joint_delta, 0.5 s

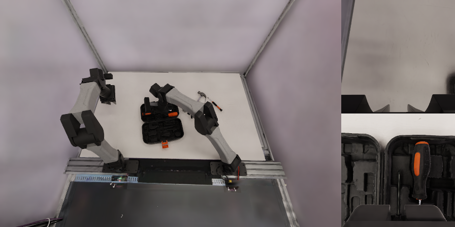R joints 48 141 130 -68 -16 -53, 322 74 39, -9 32 -94, 98 22 -2, 0. L joints 13 97 82 -53 2 5, 348 386 128, 39 6 -92, 14 -99 0, 30. Camera -123 14 843, 49 1 -87, 2 -100 0

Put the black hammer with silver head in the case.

R461431572430563745514 L500500500500500500499
